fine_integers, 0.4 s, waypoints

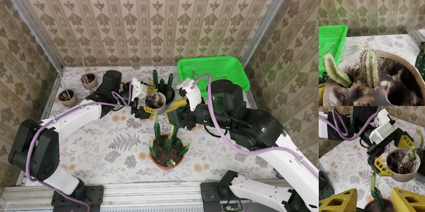R 196 -68 365, 47 73 -49, 75 -63 -21, 36. L 310 -12 235, -1 -97 -24, -100 1 -2, 83. Camera -91 -12 840, 54 -3 -84, -3 -100 2
19630,-6834,36518,-21419,-8452,-10928,3579,30970,-1206,23537,13657,-14061,10924,8305

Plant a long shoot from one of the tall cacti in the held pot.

17481,-8051,37528,-21943,-7046,-11321,3720,30793,-1187,23426,13769,-13986,10815,7218
